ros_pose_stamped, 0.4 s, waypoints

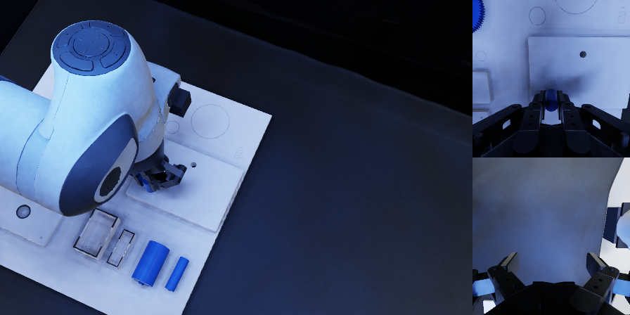R 322 -254 298, -3 0 -100, -100 0 3, 85. L 418 201 55, 0 0 -100, -7 -100 0, 15. Camera 196 -13 787, 37 13 -92, 33 -94 0
right_pose: {position: {x: 0.3222, y: -0.2536, z: 0.2984}, orientation: {x: 0.707, y: -0.707, z: -0.011, w: 0.011}}
right_gripper: {position: 0.0849}
left_pose: {position: {x: 0.4176, y: 0.2009, z: 0.0547}, orientation: {x: 0.999, y: -0.034, z: -0.002, w: 0.002}}
left_gripper: {position: 0.0149}

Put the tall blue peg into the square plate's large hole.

left_pose: {position: {x: 0.4127, y: 0.2082, z: 0.0888}, orientation: {x: 0.999, y: -0.034, z: -0.002, w: 0.002}}
left_gripper: {position: 0.0002}
